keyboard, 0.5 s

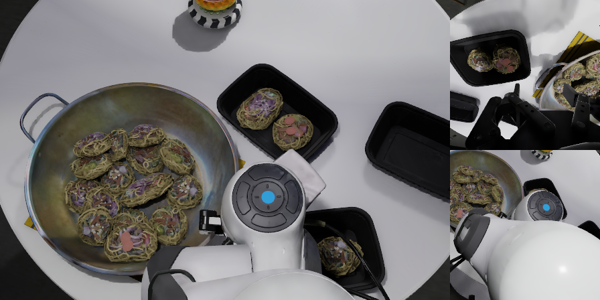R 36 957 376, -1 96 27, -100 -2 4, 77. Camera 1105, 0 88 47, 100 0 0

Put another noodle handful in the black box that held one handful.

> a55 r8 w11 k7 e4 x1
